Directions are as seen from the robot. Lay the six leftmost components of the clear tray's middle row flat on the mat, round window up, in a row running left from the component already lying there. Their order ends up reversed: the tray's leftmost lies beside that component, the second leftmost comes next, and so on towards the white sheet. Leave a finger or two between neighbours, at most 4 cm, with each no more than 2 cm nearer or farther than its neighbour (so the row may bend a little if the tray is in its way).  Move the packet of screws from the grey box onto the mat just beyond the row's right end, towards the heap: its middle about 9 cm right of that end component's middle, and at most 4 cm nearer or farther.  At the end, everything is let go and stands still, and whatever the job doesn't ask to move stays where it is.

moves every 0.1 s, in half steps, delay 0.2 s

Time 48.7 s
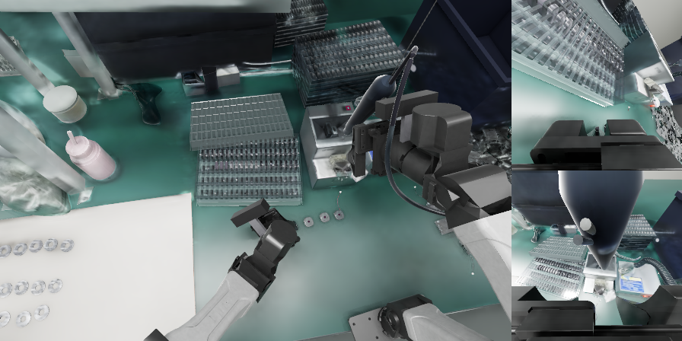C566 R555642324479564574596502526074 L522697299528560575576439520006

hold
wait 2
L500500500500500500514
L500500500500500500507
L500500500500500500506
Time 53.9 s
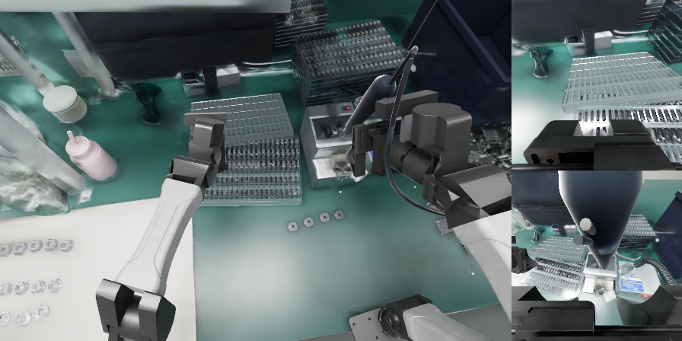C566 R555642324479564574596502526074 L469684340497574567600501503012

hold
hold
hold
hold
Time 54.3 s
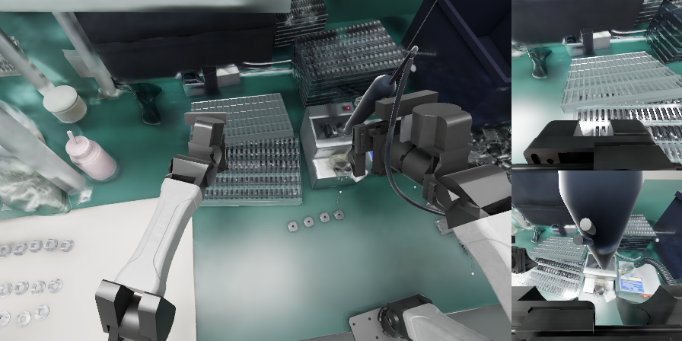C566 R555642324479564574596502526074 L470684340498574567600501501012

L500504500498498498500
L500510500
L500518500498496498500
L500526500
L502530498496498499500
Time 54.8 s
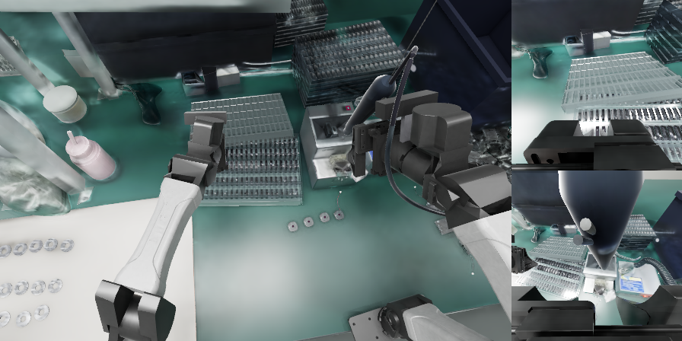C566 R555642324479564574596502526074 L470684340498574567600501501012

L502536498494498499500
L502540498494498499500
L502540498494498499500
L502530498
L502520500
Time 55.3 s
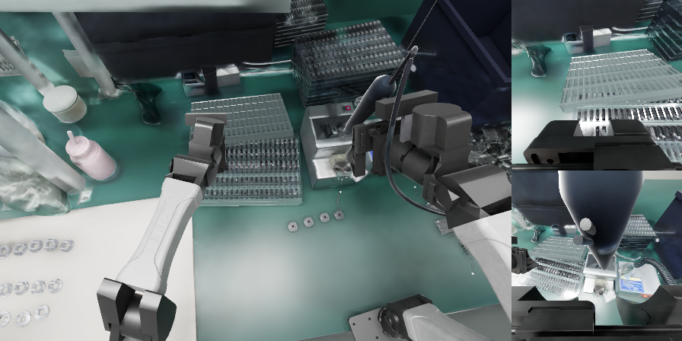C566 R555642324479564574596502526074 L470686339498575566600502501012

L502518500
L502516500
L502516500
L502516500
L500512500
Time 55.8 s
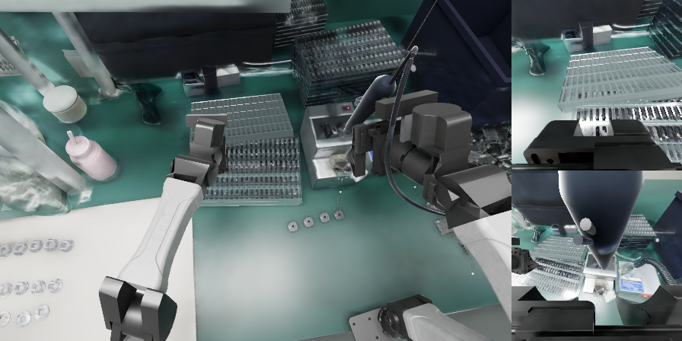C566 R555642324479564574596502526074 L470687339498576565600502501012

L500508500
hold
hold
hold
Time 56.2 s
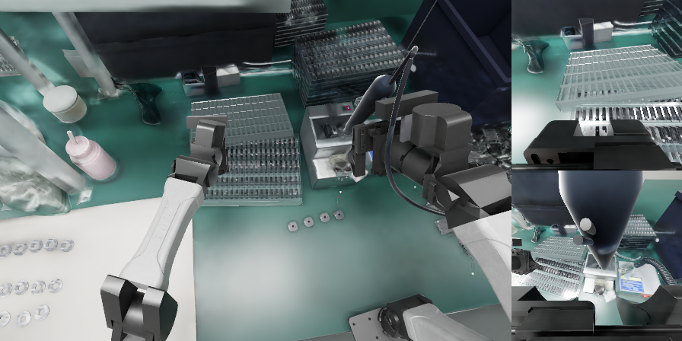C566 R555642324479564574596502526074 L470689339498577564600501502012

hold
L500496502
hold
hold
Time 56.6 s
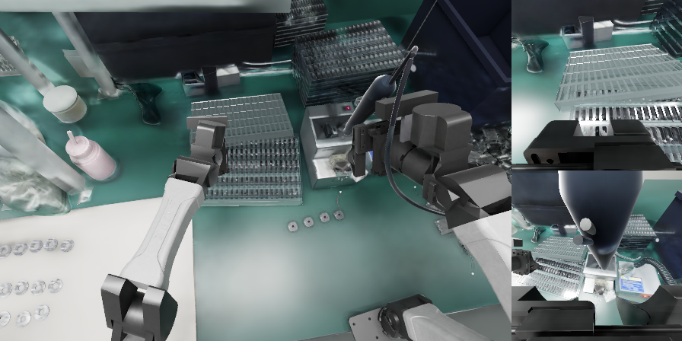C566 R555642324479564574596502526074 L470689339498577564600501502012

hold
L500498500500500500489
L500496500500500500489
L500496500500500500495
L500496500500500500495
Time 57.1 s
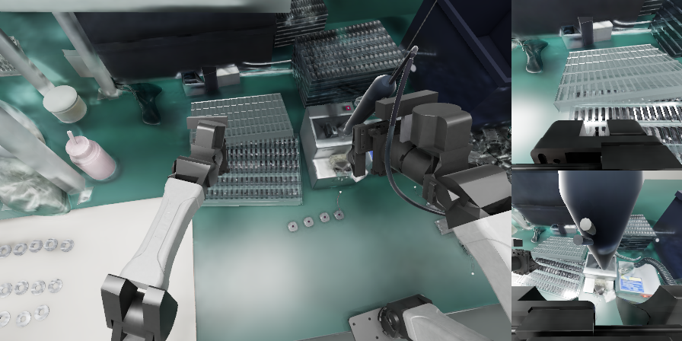C566 R555642324479564574596502526074 L470689339498577564600501502005

L500498500500500500495
L500480500502500500495
L500460502506500499495
L500436502512500497495
L503410503516500496495
L506386501521498493495
L510364498525498492495
L532368480525496484495
L556386467523494476495
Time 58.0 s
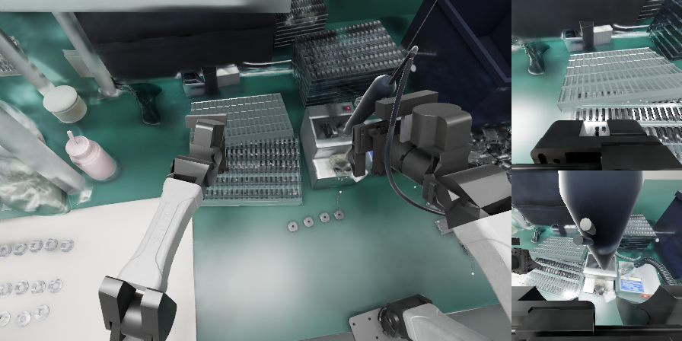C566 R555642324479564574596502526074 L470686339499575566600500502005

L563418461519492475495
L581446459516494472495
L589462457514492470495
L587466451511490469495
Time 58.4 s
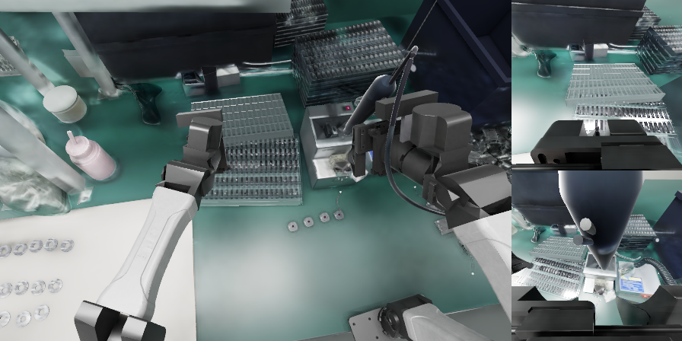C566 R555642324479564574596502526074 L474674335502570572599491506005

L561456472513492475495
L556448469516490472495
L555446463518488469495
L564452446515488466495
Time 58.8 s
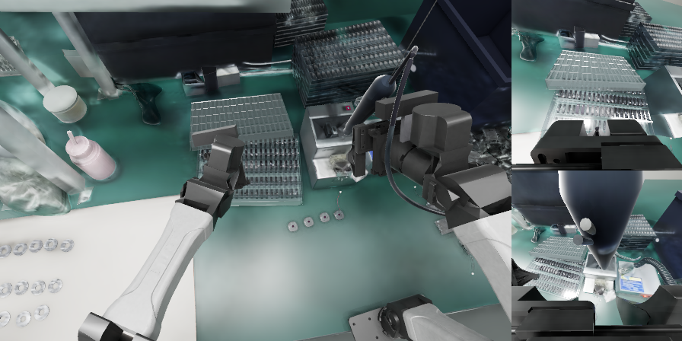C566 R555642324479564574596502526074 L487677327508570571598480509005

L552450466515492474495
L555452463514492472495
L553458455514490470495
L553468437511488467495
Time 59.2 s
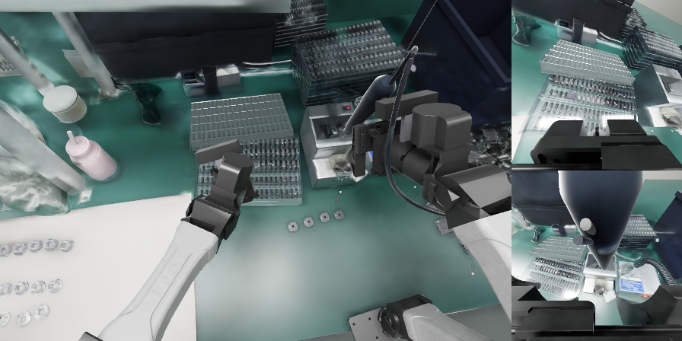C566 R555642324479564574596502526074 L494676319513568572594469513005

L543462455511492475495
L544460457512492473495
L541462454512490471495
L540470433509488467495
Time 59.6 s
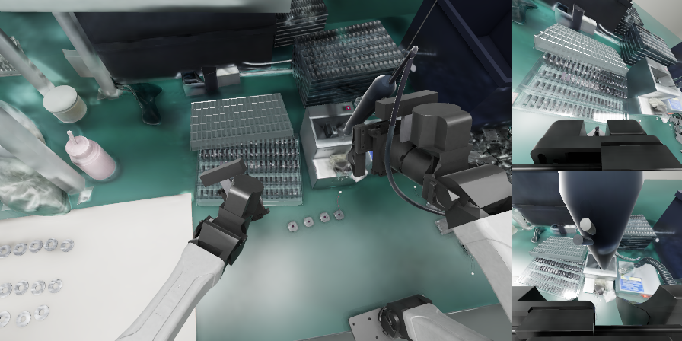C566 R555642324479564574596502526074 L500678309517567572590459517005

L534468451508492473495
L536482461510492473495
L534498470512492473495
L530514460510492473495
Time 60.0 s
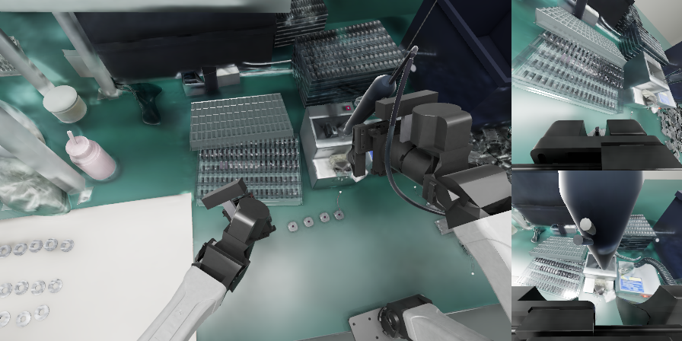C566 R555642324479564574596502526074 L505680300522566572584450521005

L527526475510494479495
L524516497511496483495
L521506518515496486495
L516512523514496489495
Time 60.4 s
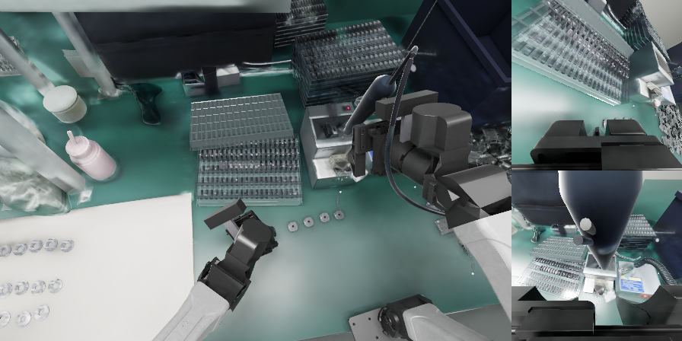C566 R555642324479564574596502526074 L507689293524566571580445524005

L509524512507496494495
L503528505
L503522505
L501516506
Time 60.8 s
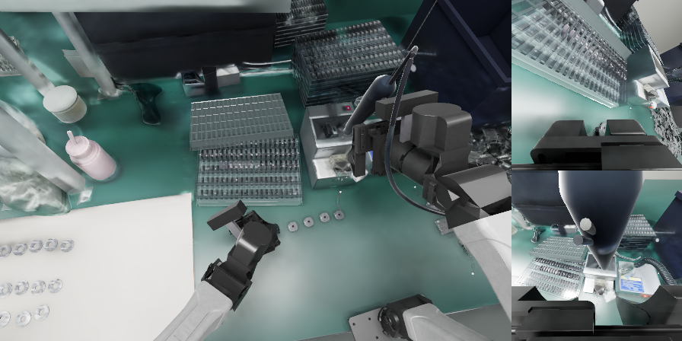C566 R555642324479564574596502526074 L510692295527561574576439522006

L501516506
L499518504
L498520502
L498518502
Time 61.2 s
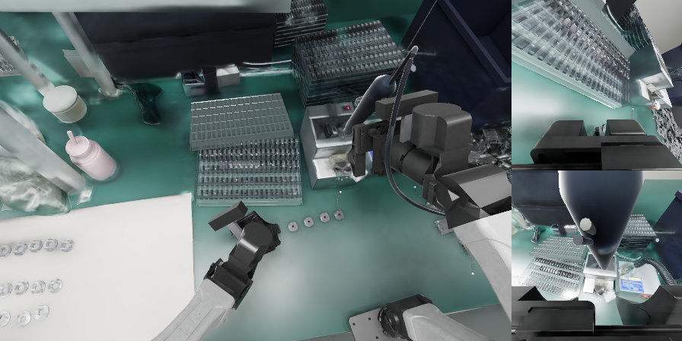C566 R555642324479564574596502526074 L510694296527560575576438522006

L500512500
L500506500
hold
hold
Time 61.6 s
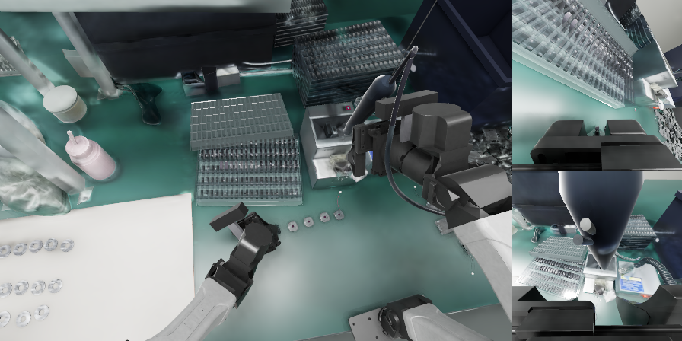C566 R555642324479564574596502526074 L510697296527560575576438522006

hold
L499502496
L497502497
hold
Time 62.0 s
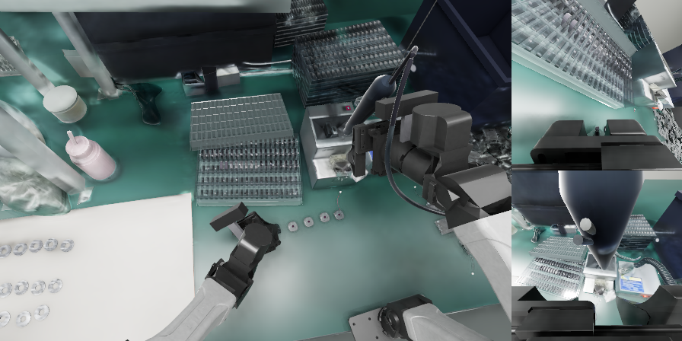C566 R555642324479564574596502526074 L510697296528560575575438522006

hold
L500496502
hold
hold
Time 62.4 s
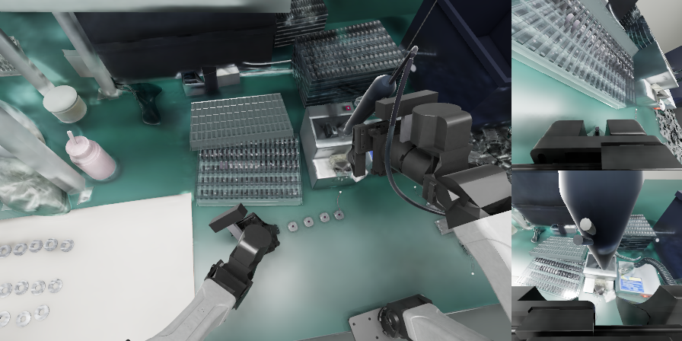C566 R555642324479564574596502526074 L510697296527560575576438522006

hold
L500498500500502500514
L502498500502502500507
L502498500500502500506
L502498500500502500494
hold
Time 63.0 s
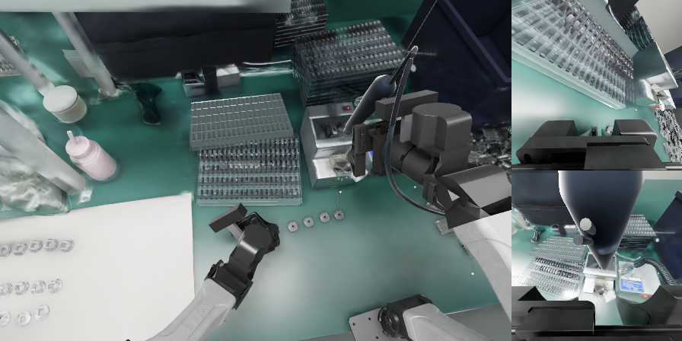C566 R555642324479564574596502526074 L510697296526560576576438522018

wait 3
L482476494
L465452490
L454412478
L445376474
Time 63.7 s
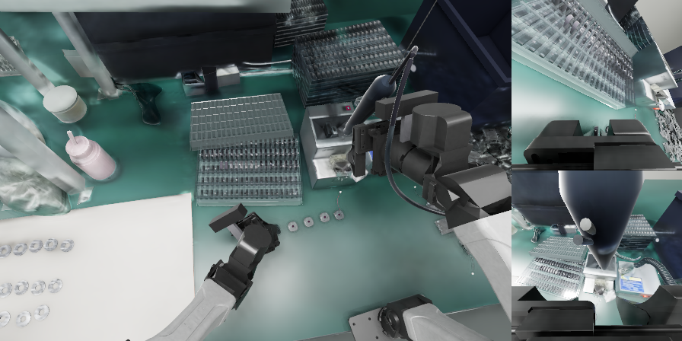C566 R555642324479564574596502526074 L509697296527560576576438522011

L449370503502502510500
L453388527501506522500
L460438556495508534500
L460480567493510541500
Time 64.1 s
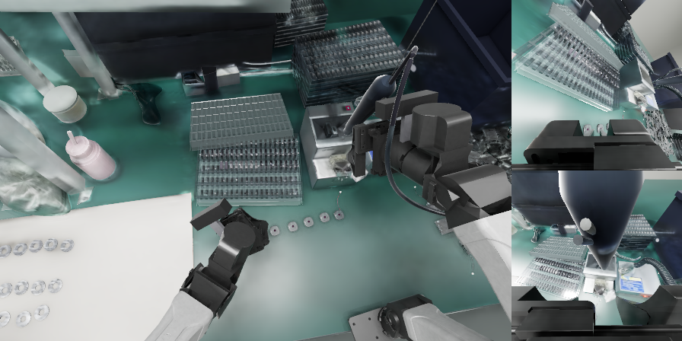C566 R555642324479564574596502526074 L503681295527557578575437520011

L461520564489510543500
L456548559484510547500
L450546559484510549500
L449528563489510543500
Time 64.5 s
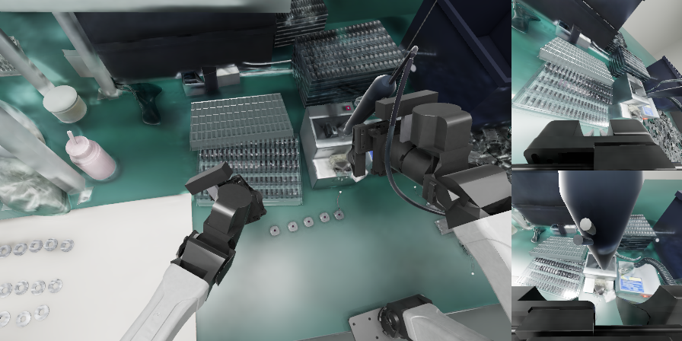C566 R555642324479564574596502526074 L499668309522557579584448514011

L443514566493510543500
L437512566494510545500
L438518561493510543500
L433528556489510543500
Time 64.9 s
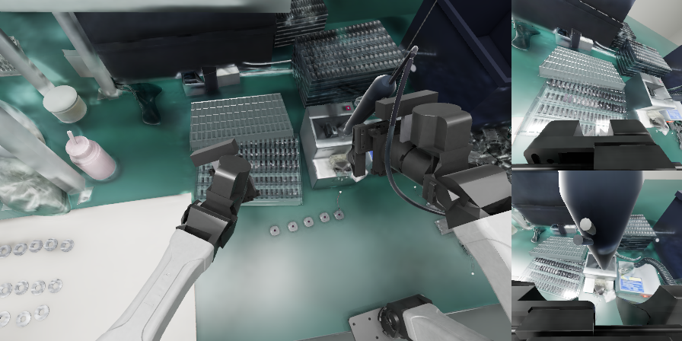C566 R555642324479564574596502526074 L493671321515563577593465511011

L428536551488512546500
L428536545487510544500
L434544534486508536500
L444546523484506528500
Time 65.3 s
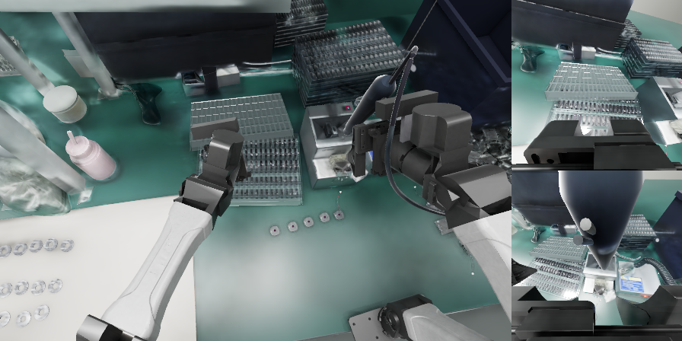C566 R555642324479564574596502526074 L485672333508565576598482505011

L454546515485504522500
L463544510486504518500
L471538507487502515500
L477532505490502510500
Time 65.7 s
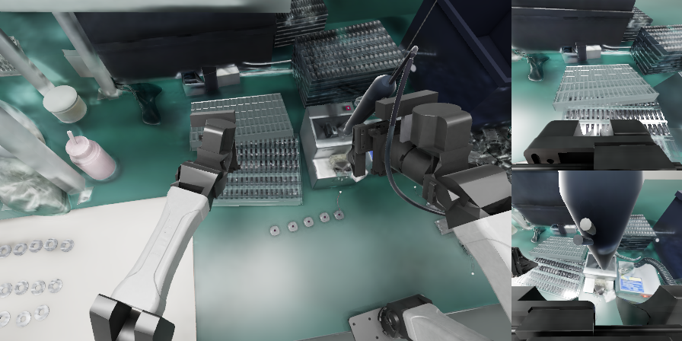C566 R555642324479564574596502526074 L478676338502568573600494502011

L479528505492500508500
L480528503491500506500
L481528504493498506500
L483528506493498506500
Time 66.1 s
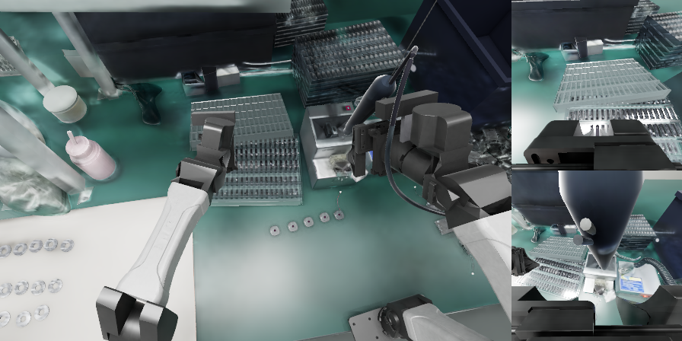C566 R555642324479564574596502526074 L476680339501571571600498501011

L484526504493498504500
L486522503495498503500
L487516499495498503500
L487514499
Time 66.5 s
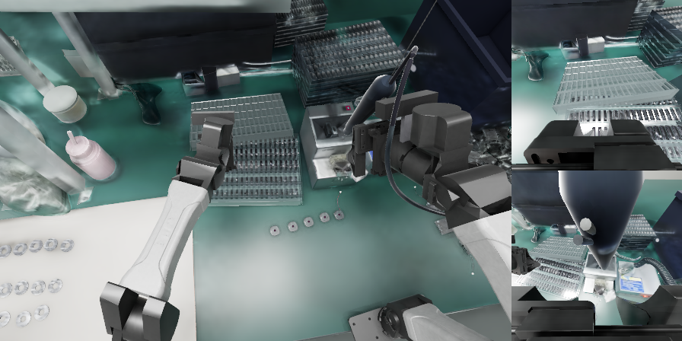C566 R555642324479564574596502526074 L475682340500572570600499501011

L489512498
L490512500
L490512500
L492510500
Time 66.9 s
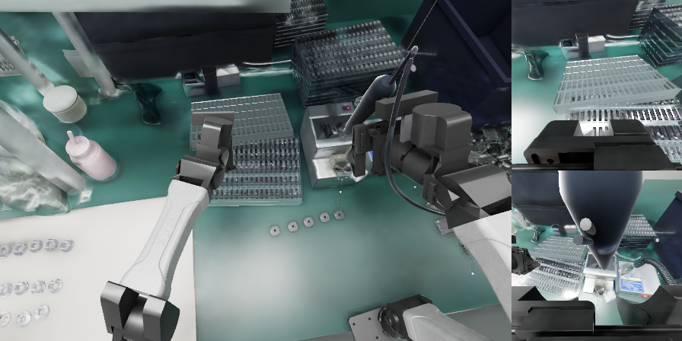C566 R555642324479564574596502526074 L475682340500572569600500501011

L496506499
hold
hold
hold
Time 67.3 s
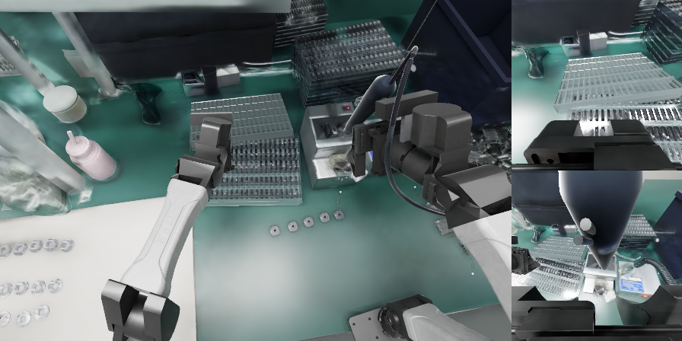C566 R555642324479564574596502526074 L473684340499574568600500502011

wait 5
L502506500
L500512500498500500500
L500518498
L500524498
L502522498496500501500
L500526498
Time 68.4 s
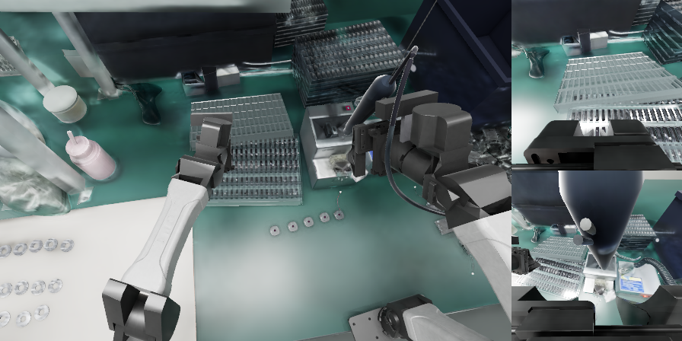C566 R555642324479564574596502526074 L473685340498574567600501502011

L500526498
L500522498496500501500
L502516498
L502514500
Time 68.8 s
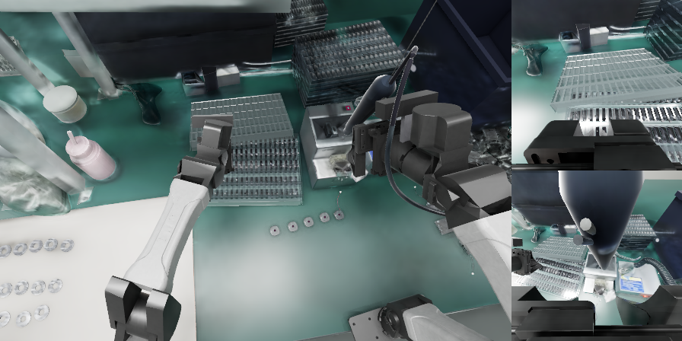C566 R555642324479564574596502526074 L473687340498575566600501502011

L502510500
hold
hold
hold
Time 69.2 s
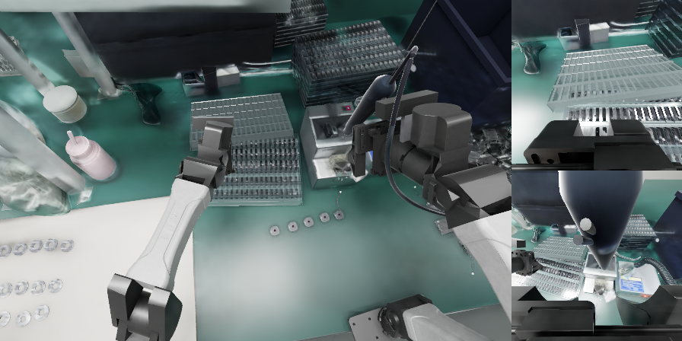C566 R555642324479564574596502526074 L473689339497576565600502502011

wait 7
L500498500500500500489
L500498500500500500489
L498498500500500500495
L500498500500500500495
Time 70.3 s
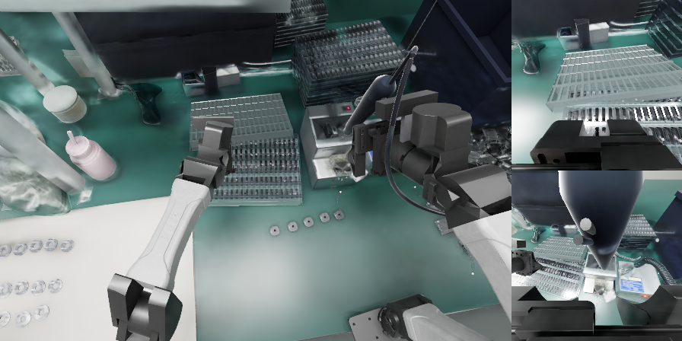C566 R555642324479564574596502526074 L473689339498576565600502502006

L500498500500500500495
L500480500504500499495
L500462502508500498495
L500438502512500497495
L501412504516500496495
L502390500521500493495
L505372497524500490495
L526378478524496480495
L545398463522492472495
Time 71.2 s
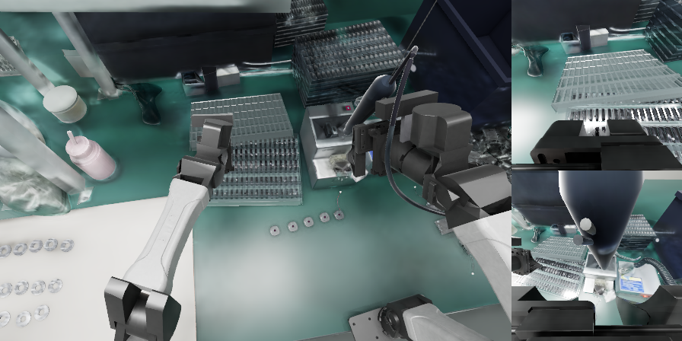C566 R555642324479564574596502526074 L473684339498574567600501502006

L547432463516492472495
L563460455513494468495
L570476449510492463495
L567482442508492463495
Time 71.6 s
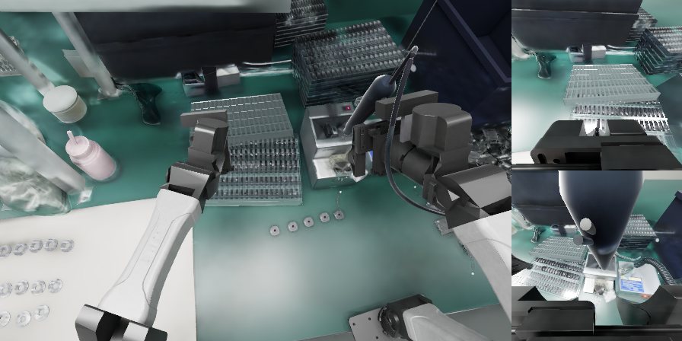C566 R555642324479564574596502526074 L476672334501569573600492506006

L564474440511490458495
L564466440515490458495
L562464439514490456495
L558466438513490456495
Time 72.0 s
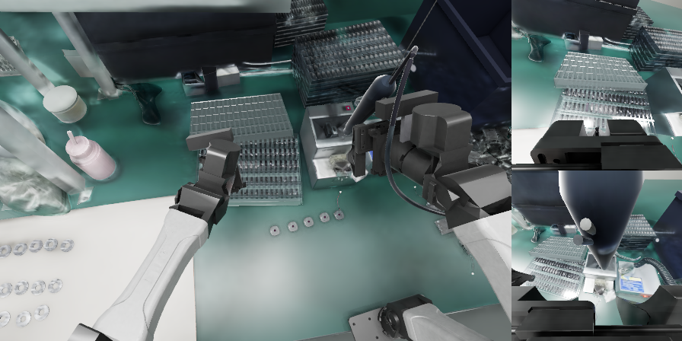C566 R555642324479564574596502526074 L484675323506570572597480511006

L555470434512492454495
L549478429511492457495
L545482426509492457495
L542484425509492457495
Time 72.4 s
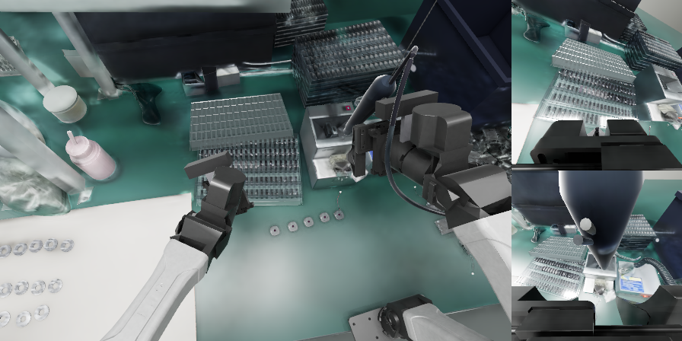C566 R555642324479564574596502526074 L490676311512567573592465517006

L541484427507492457495
L537502436508494461495
L534520449508494463495
L529532458507496468495
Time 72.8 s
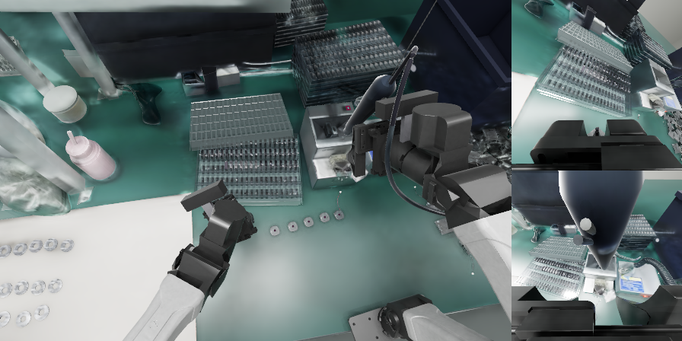C566 R555642324479564574596502526074 L494679298518566573585452522006

L524540478506498474495
L522530499510500479495
L524522513512500483495
L519530512509502488495
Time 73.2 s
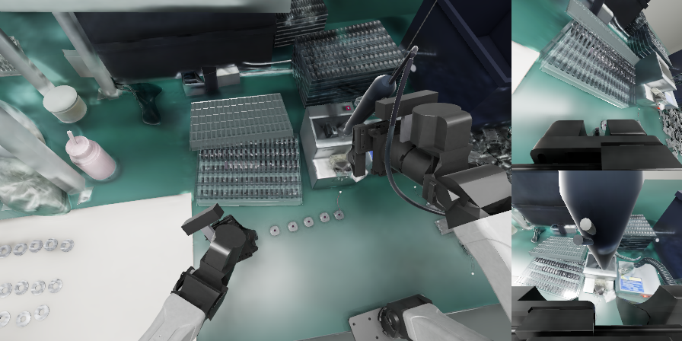C566 R555642324479564574596502526074 L496687291522564573579444525006

L513532501504502491495
L510530498503502493495
L510524498503502493495
L510522498503504493495
